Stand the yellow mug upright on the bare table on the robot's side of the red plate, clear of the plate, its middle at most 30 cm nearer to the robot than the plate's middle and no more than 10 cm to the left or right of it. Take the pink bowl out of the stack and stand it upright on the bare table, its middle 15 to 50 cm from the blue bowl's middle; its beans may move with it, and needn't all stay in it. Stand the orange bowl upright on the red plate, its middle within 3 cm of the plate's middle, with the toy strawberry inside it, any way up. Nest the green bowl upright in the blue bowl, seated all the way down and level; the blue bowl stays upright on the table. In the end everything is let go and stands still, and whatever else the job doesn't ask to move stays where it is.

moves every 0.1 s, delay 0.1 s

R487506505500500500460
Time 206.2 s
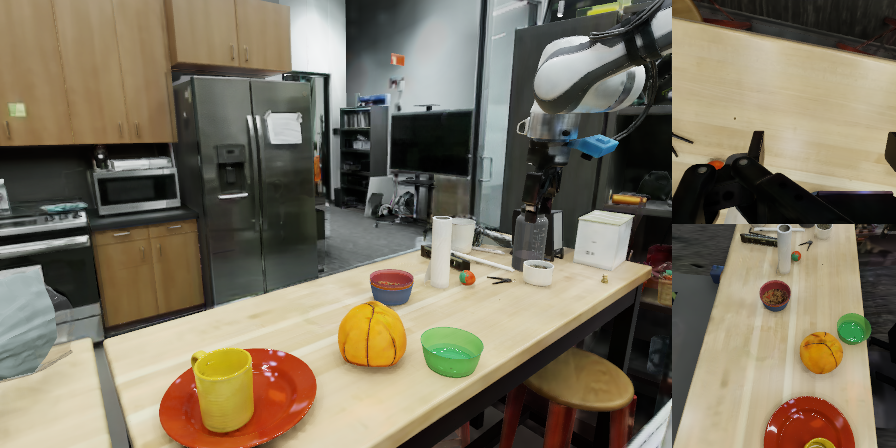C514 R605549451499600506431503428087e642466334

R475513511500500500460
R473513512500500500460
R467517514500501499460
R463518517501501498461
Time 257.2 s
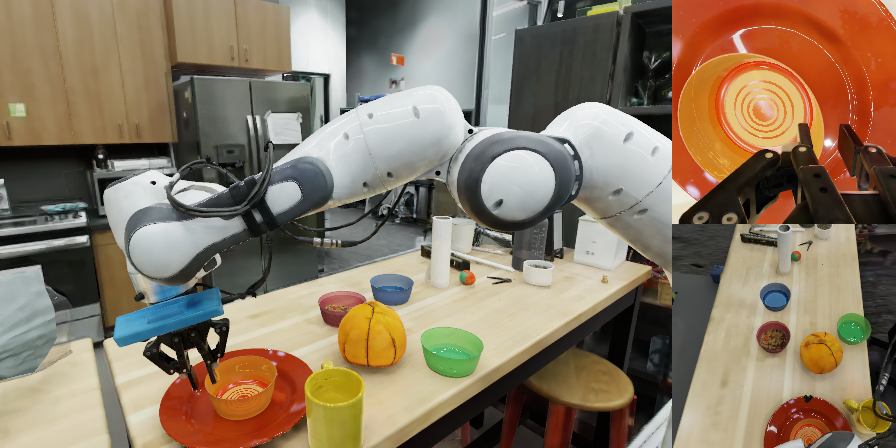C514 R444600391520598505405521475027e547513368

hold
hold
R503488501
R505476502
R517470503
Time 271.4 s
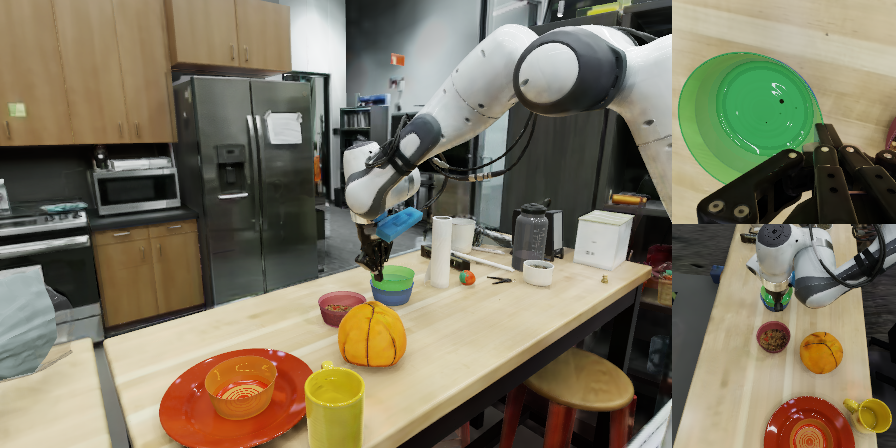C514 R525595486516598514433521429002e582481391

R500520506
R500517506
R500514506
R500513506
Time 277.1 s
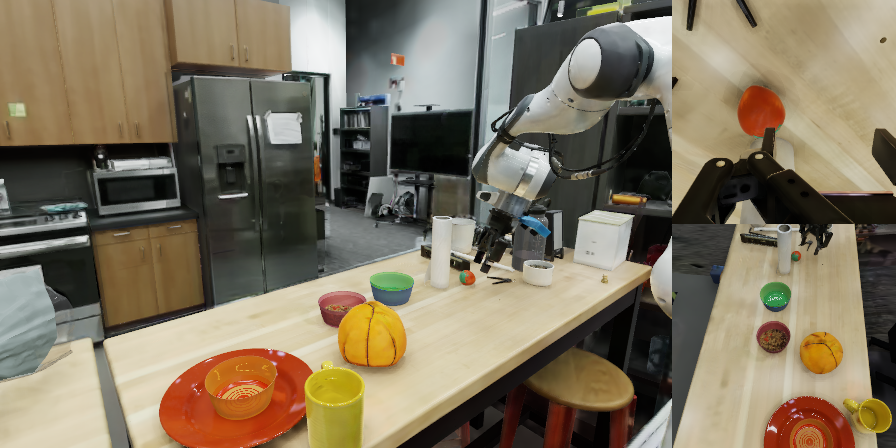C514 R598597509466594504491501400073e614477403

R496506528499497503500
R496506524499497503500
R496506522500497503500
R496506521500497503500
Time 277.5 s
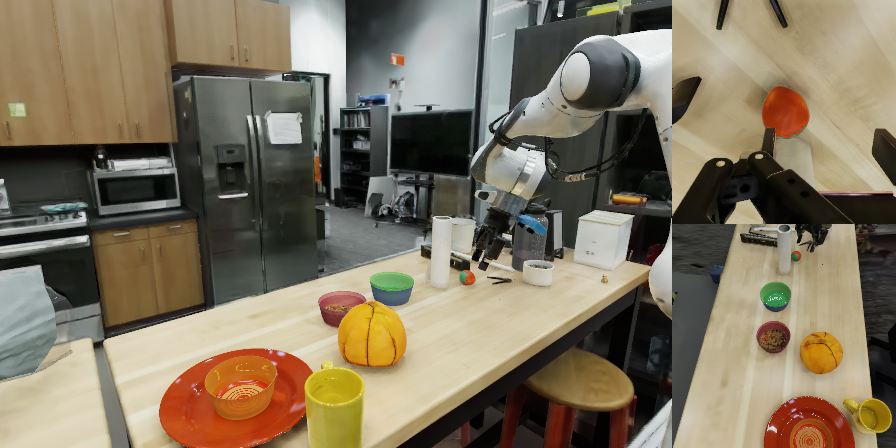C514 R598597514466594503492501400073e614480407

R496505520499498504500
R496505519499498504500
R496505516499498504500
R495505513499498503500
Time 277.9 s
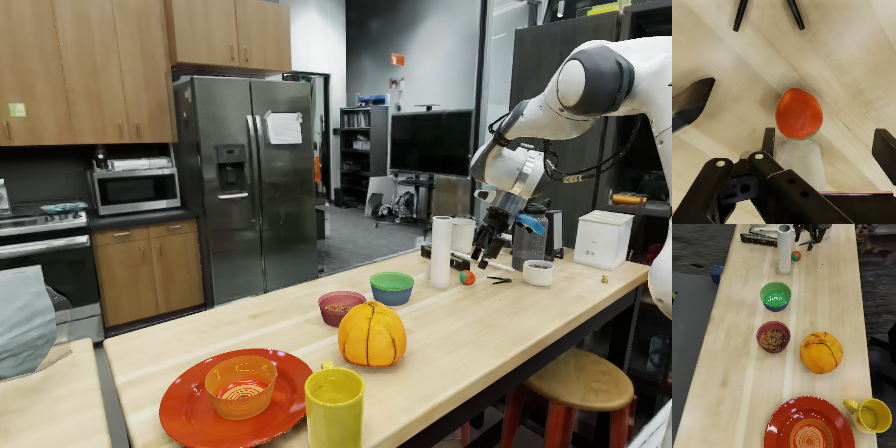C514 R599597517465594503493501400073e614481409

R494505511499498503500
R493504509499498503500
R493504509499498503500
R494504508500498503500
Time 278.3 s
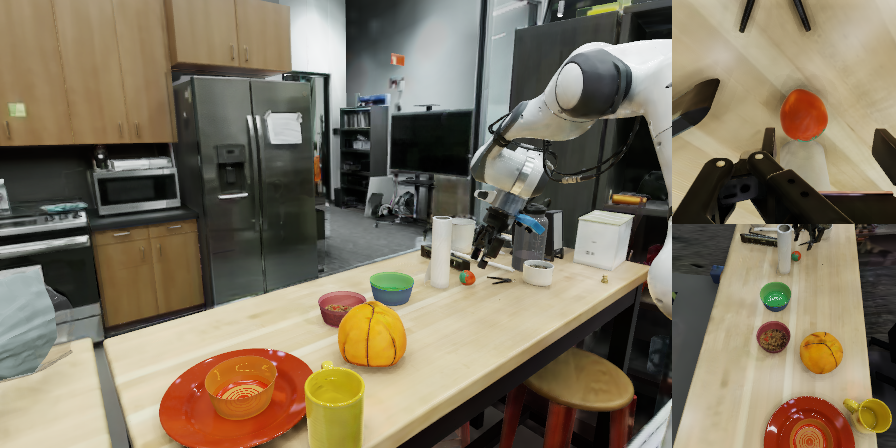C514 R599597517464593502493500400073e614483410

R495504508
R497504506
R499502504
hold
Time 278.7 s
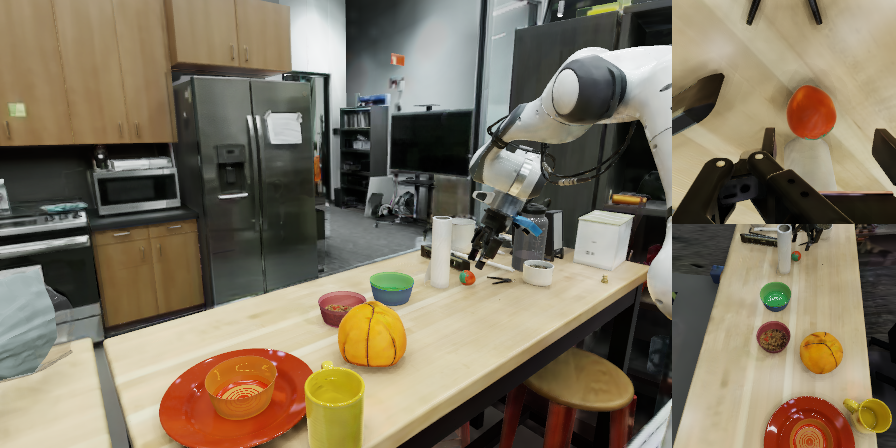C514 R598599519462593502495500400073e614484412

hold
R500498499
R500498498
R500499498
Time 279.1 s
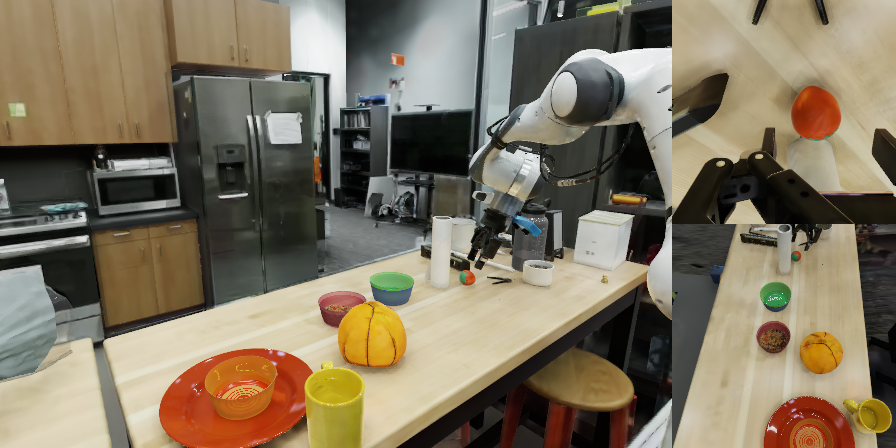C514 R598599520462593502495500400073e614485413

R500499498
R500499498
R500499498
R500499498
R500499498
R497508498500500500493
R494516499500500500493
R493521499500500500495
R495520501
R497520504
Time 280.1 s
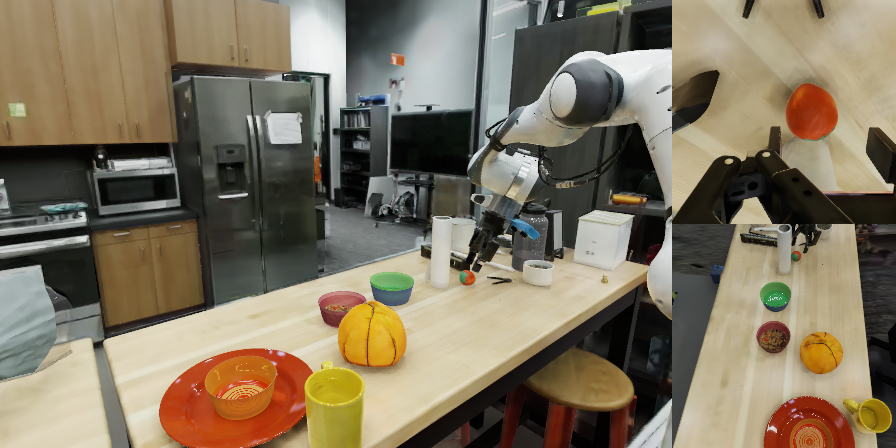C514 R595602519461592501496499400066e614486413

R498518505
R499517506
R499516506
R499516506
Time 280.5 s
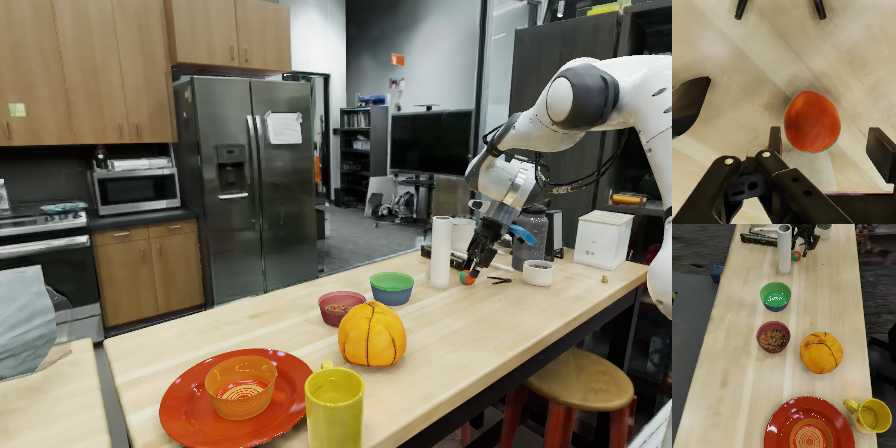C514 R594605519461592500495498400066e613487415

R499515506
R498515507
R499513507
R500510507
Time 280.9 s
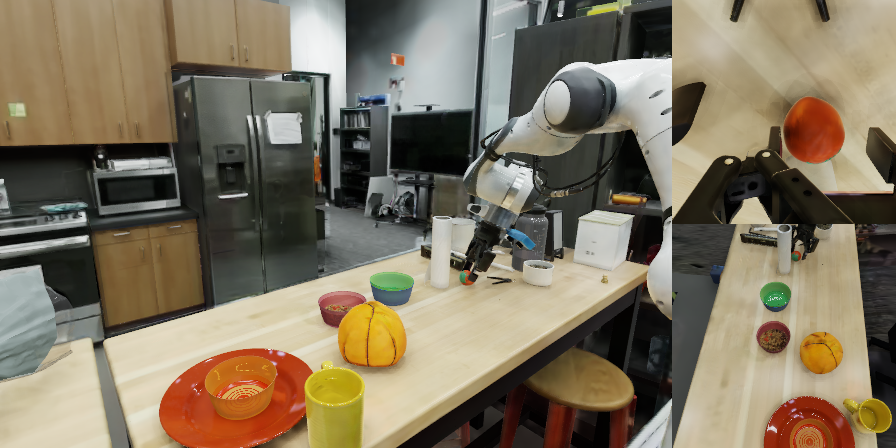C514 R593608518461592500495498400066e613488416

R501508507
R502506507
R502505507
R501505506
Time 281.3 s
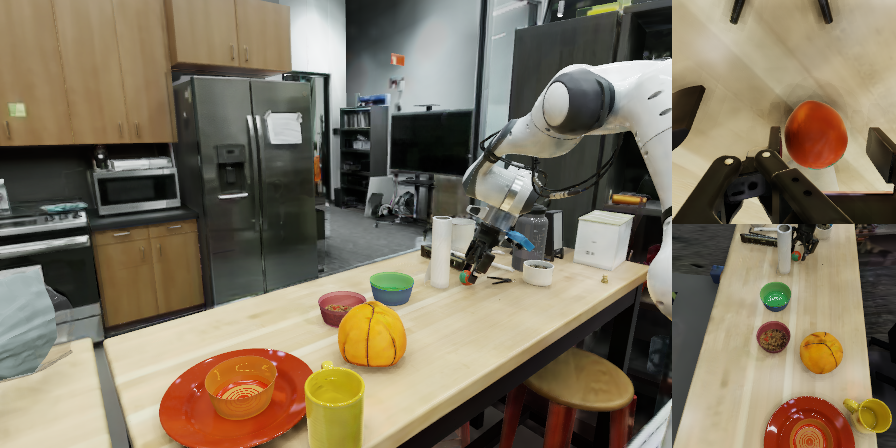C514 R594609519462592501495499400066e613489416

R500504505
R500502503
R500501502
hold
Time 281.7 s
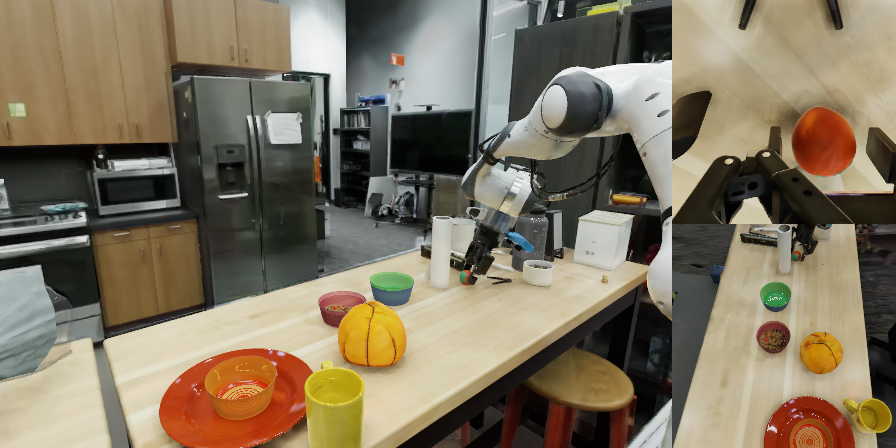C514 R594610520462593502495500400066e613489417

hold
R500499500500500500460
R500500499500500500460
R500500499499500500460
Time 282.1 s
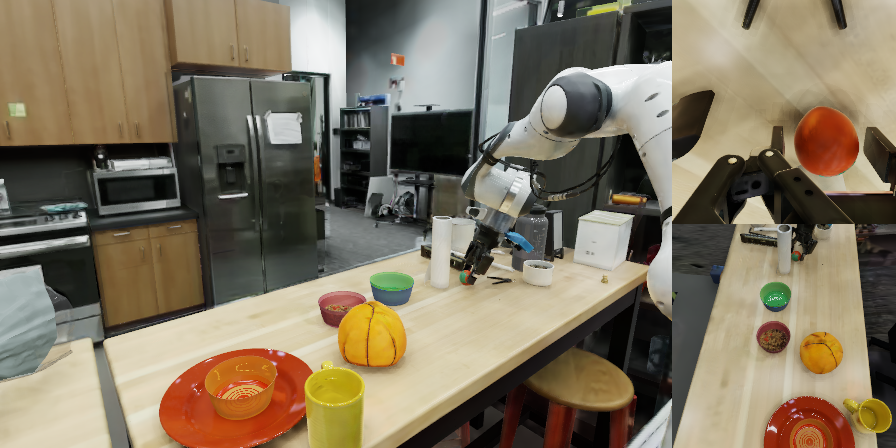C514 R594610520462593502495500400053e613490417

R500500499499500500460
R500500499499500500460
R500500498499500500460
R500500498499500500460
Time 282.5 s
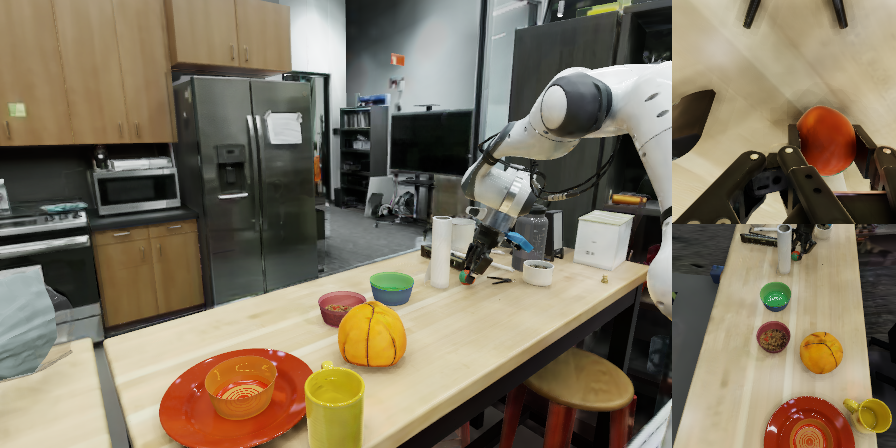C514 R594610521462593502495500400041e613490417

R500500498499500500460
hold
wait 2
R506485494
R512471489
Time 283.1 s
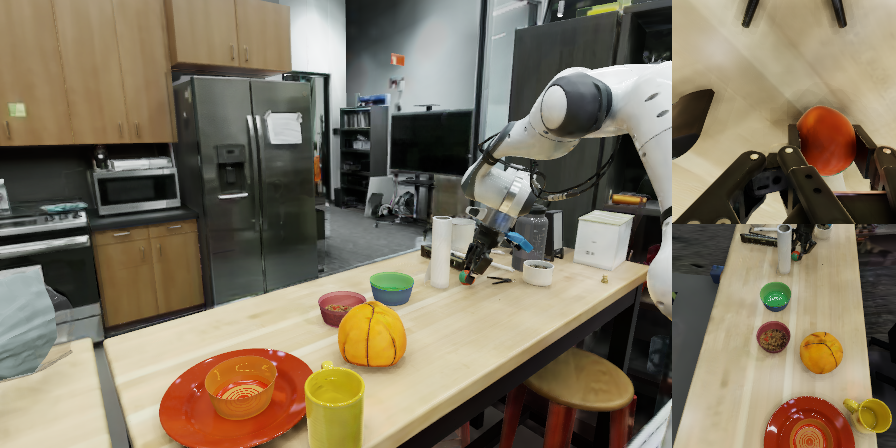C514 R593610520462592502495500400041e613489416

R519452484
R523437478
R518448478
R512465479
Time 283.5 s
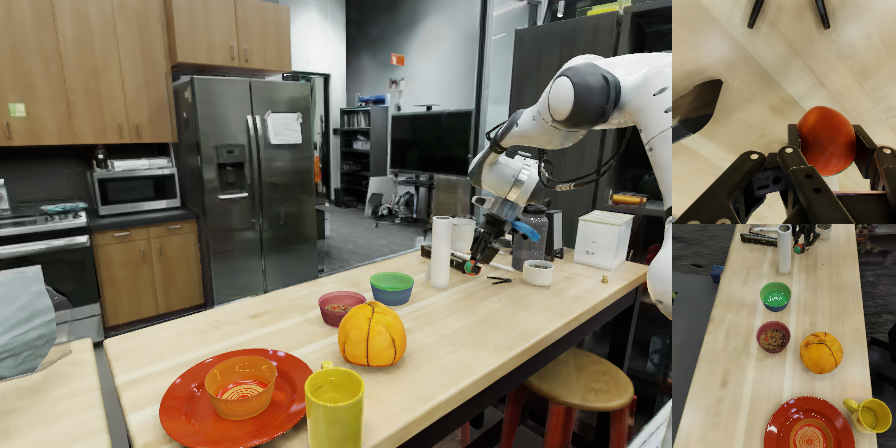C514 R599597519461592502496500400042e614485413

R506484482
R503496485
R502499488
R502498491
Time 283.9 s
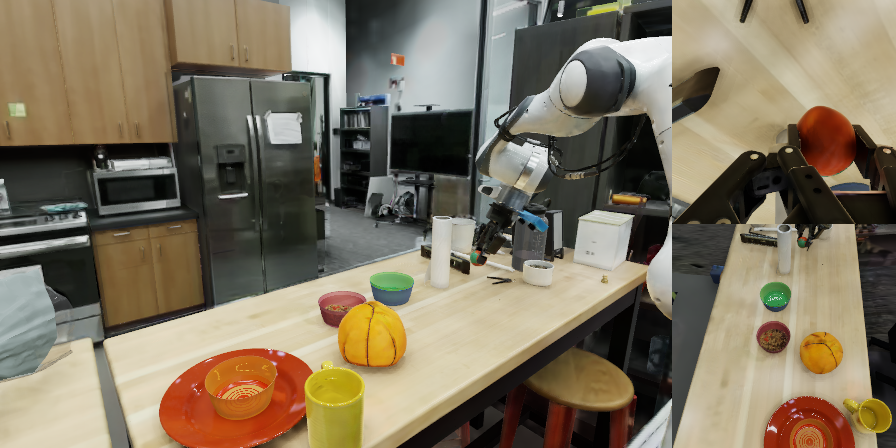C514 R600595516461592501496499400042e616481409

R501495494
R500494496
R499495498
R499498500
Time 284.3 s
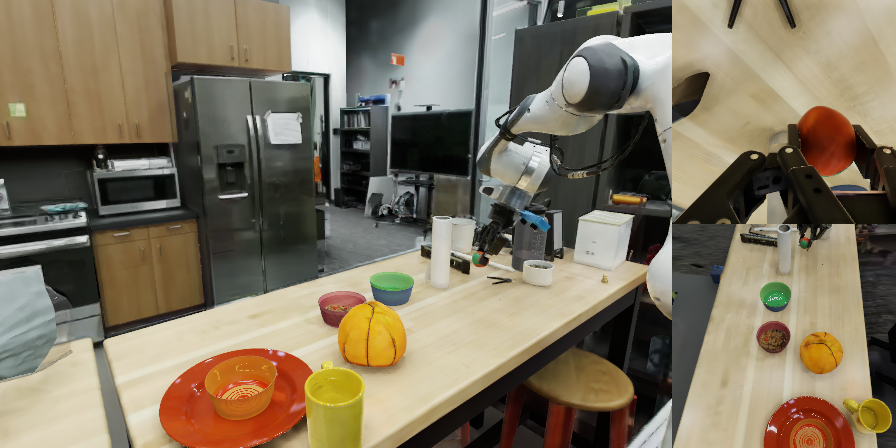C514 R600593514462592501495499400042e616480408

hold
R500502502
R500503502
R500502502
